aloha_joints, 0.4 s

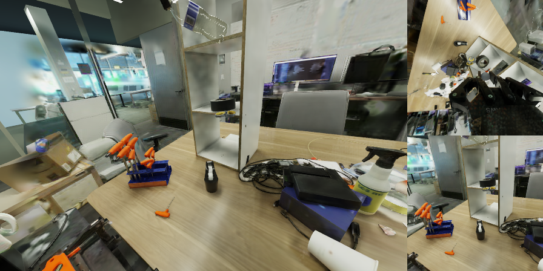R joints 11 -11 2 -96 -12 108 67, 578 85 691, 40 -11 -91, 75 61 26, 26. Camera 204 -281 487, 74 54 -41, 56 -83 -8
[0.192, -0.194, 0.030, -1.672, -0.201, 1.888, 1.176, 0.32]

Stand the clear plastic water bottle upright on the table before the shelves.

[0.183, -0.210, -0.063, -1.788, -0.060, 1.810, 1.011, 0.01]
